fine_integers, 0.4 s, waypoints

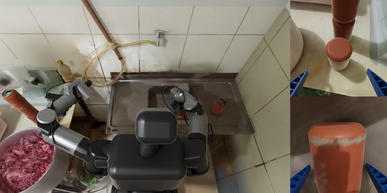R 466 -292 36, -11 -23 -97, 41 88 -26, 100. L 338 576 304, -13 76 -64, 98 18 1, 101. Camera -190 9 1264, 55 0 -84, 0 -100 0
46593,-29246,3565,-6649,-29895,3896,10044,33825,57624,30405,-15146,-18305,-7282,10056

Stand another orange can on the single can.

46540,-29219,3464,-6522,-29930,3887,4999,33812,57647,30415,-15141,-18291,-7283,10100
